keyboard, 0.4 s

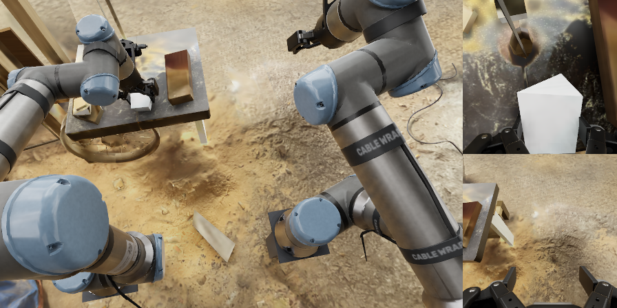R 192 530 510, -10 88 46, 98 1 18, 87. L -293 775 524, 5 100 6, 100 -5 6, 71. Camera 1455, 0 92 40, 100 0 0

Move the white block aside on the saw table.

L> d1 s1 z16
